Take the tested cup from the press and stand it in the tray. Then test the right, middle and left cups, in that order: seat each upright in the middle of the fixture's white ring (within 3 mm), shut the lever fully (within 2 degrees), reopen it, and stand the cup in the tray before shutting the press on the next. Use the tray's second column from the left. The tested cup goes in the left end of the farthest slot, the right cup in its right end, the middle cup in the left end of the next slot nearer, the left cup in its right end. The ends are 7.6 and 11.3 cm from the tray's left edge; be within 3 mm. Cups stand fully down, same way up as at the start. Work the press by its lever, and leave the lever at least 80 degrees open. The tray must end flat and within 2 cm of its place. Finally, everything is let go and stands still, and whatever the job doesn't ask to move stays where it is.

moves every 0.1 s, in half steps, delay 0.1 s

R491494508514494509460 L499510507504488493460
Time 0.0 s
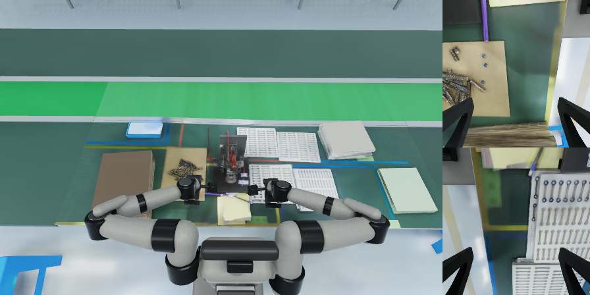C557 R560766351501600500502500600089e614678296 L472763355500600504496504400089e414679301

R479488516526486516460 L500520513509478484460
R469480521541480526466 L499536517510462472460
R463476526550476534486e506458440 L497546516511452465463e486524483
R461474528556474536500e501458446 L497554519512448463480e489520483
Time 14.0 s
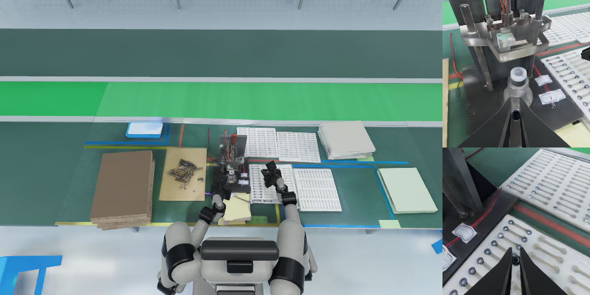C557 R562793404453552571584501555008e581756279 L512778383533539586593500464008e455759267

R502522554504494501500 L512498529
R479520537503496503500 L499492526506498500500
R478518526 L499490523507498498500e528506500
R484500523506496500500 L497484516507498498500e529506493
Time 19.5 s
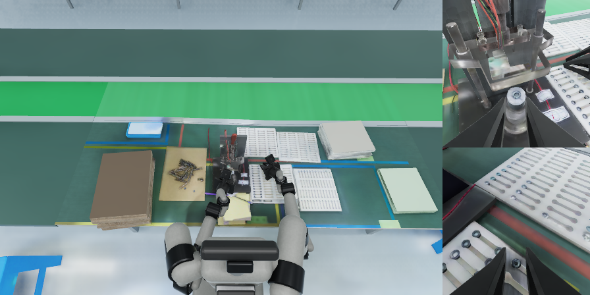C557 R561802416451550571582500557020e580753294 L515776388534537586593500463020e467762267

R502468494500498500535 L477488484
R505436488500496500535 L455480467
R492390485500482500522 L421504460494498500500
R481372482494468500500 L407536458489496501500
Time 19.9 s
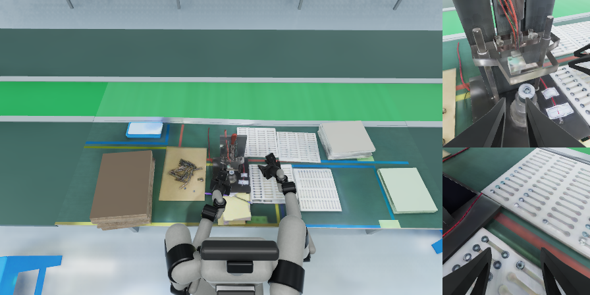C557 R561792413448551568580501560054e584751293 L506773384532537587594500465020e464761262

R470356483494460500500 L394552458487494503500
R475348487497460500500 L397552458489496501500e457482446
R474348484497462500500 L394546461489496501500e455478454
R473352482494462500500 L395544464490498502500
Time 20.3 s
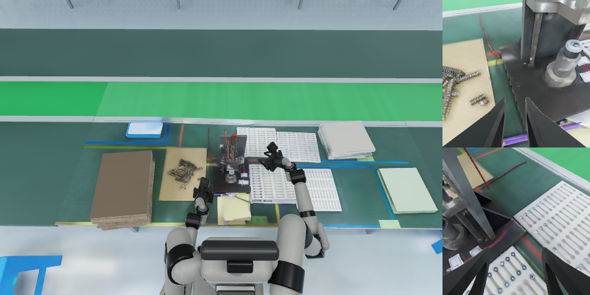C557 R554761409430553547559506580054e596740298 L479785376525547585596501471020e457758251

R470352483494460500500 L406542468492498501500
R472348484497460500500 L414546469492496501500
R463348485497460500500 L451550490494498498500
R453356487494458500500e520396566 L482554509e476498516
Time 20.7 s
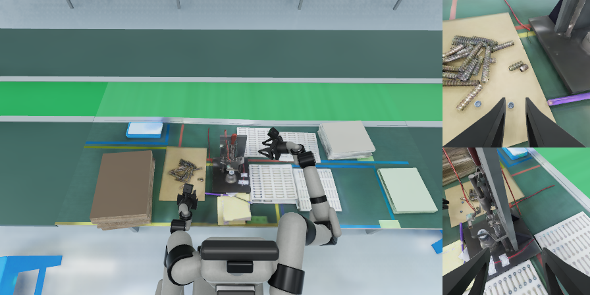C557 R549735406421554528539509592054e601727308 L464794371522552583597501474020e453756247

R421392504493458502500e490402580 L506538518e474500525
R397418520494460500500 L500518521
R378450521499470502500 L503508515
R378470518502482501500 L503506513
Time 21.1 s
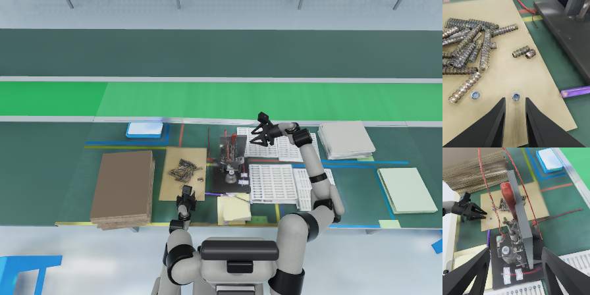C557 R528719408416555504514514598054e596712322 L466801374524552582596499472020e451756249

R404490511502492501500 L499502507
R425502508 L499496507e481494507
R462502505e485494511 L498494506e481494505
R489500504e499490504 L499496504
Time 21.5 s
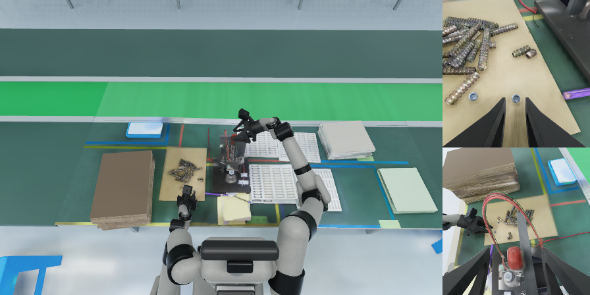C557 R515720409416555502511514598054e591712327 L465801374524552582596500473020e450756250

R500496479514500502500 L500496503
R502502454527500499500 L500496503
R499514436537498500500
R504524443540500499500
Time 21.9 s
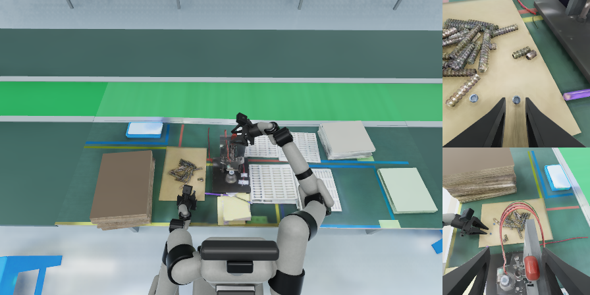C557 R514719402416554511512497599054e595717320 L466801375524551583596500473020e448755251

R503538437559500498500 Le481494505
R503554432578500497500 Le478492508
R501576430589498496500
R503590434590498495500e533550371
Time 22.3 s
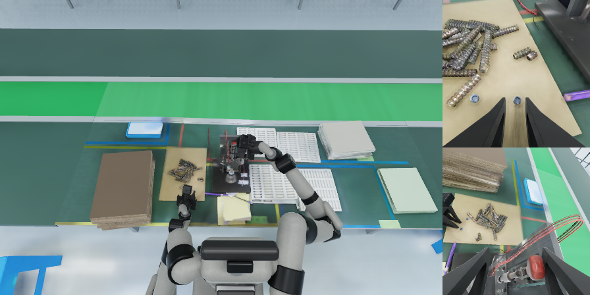C557 R514723392417540538512445583054e603729302 L465801375524551583596500473020e447755251

R502600447590500495500e513540394
R500604456590498495500
R499600476581498497500 Le478492508
R501590490569500498500 Le475490508
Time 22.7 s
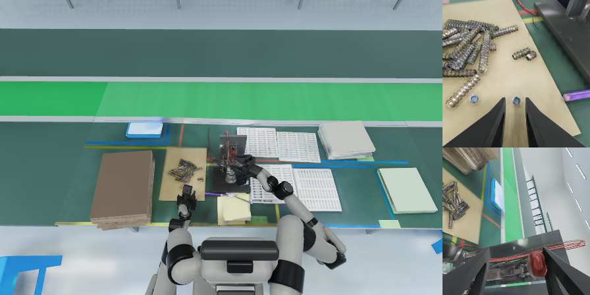C557 R515741384417510555509405530054e603739285 L466800375524551583596499473020e446754251

R498558499544500500500
R496538499520500501500e479516503
R496520499e496502505
R497518497
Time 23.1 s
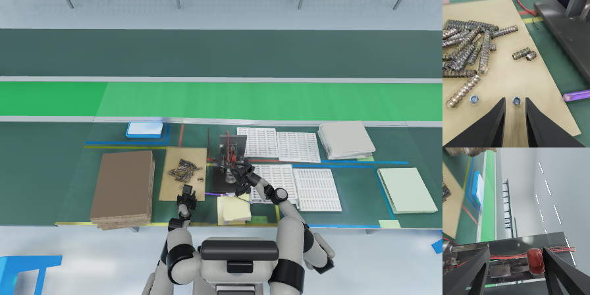C557 R515747385418496557511401508054e597745283 L465800375524551583596500473020e444754252

R498514496
R497514497
R497514497
R497514497
